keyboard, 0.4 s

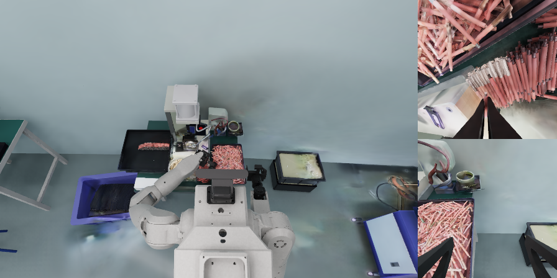R 289 1316 587, 2 35 94, 100 2 -3, 89. L -35 1413 689, 8 94 34, -52 33 -79, 4. Camera 1480, 0 85 52, 100 0 0

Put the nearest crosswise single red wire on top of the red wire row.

L> a1 z15
